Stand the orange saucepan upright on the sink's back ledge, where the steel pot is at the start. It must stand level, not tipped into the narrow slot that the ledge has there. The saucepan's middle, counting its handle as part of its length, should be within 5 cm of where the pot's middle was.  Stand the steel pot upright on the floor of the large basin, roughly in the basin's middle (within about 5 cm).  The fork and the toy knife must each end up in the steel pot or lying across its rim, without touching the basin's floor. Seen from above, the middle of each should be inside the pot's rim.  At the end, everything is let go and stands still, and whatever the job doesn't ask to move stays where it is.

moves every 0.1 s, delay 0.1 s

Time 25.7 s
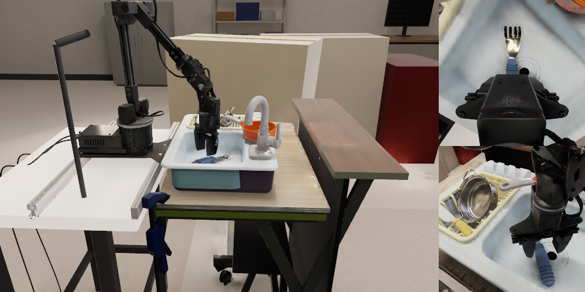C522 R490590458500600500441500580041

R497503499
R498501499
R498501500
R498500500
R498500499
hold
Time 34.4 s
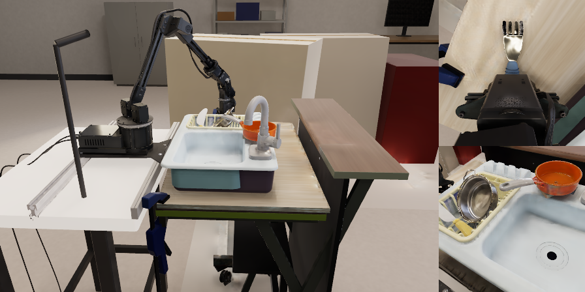C522 R504602537500600501450499587029

R497504499
R496505499
R497504499
R498502499
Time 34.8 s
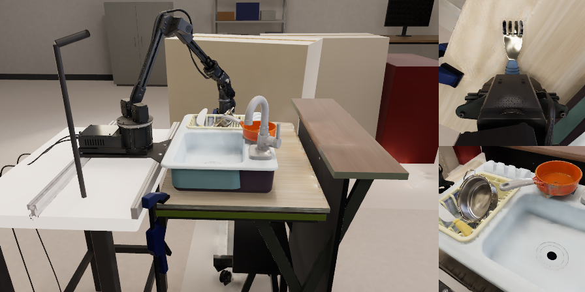C522 R503602537500600501450499587036

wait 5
R500489500
R500477500
R501464497497496494500
R504453496494492488500
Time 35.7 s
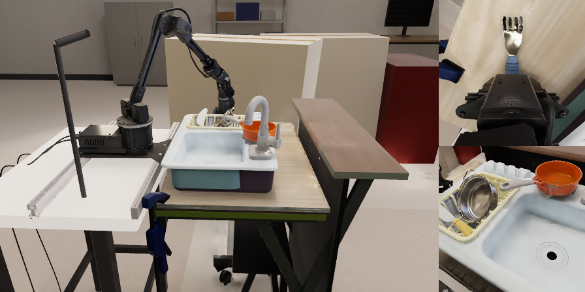C522 R502599537500600499450501587036

R502451496493490486500
R501453494492490486500
R500459486492491486500
R499465481492491487500
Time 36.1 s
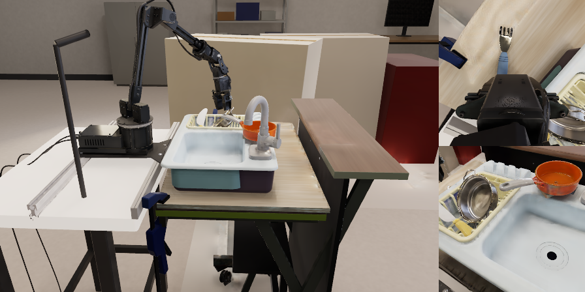C522 R503581534519598490441520578036

R498474472492491487495
R497479468492491486495
R495486465493492487500
R495491465494492488500
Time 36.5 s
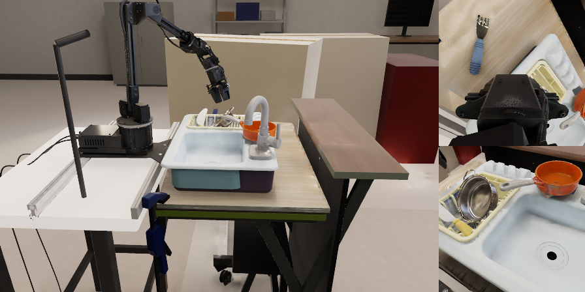C522 R502572522538590480437541566032

R495494472495494492500
R496495472495495492500
R497495468495494490500
R497496471496495491500
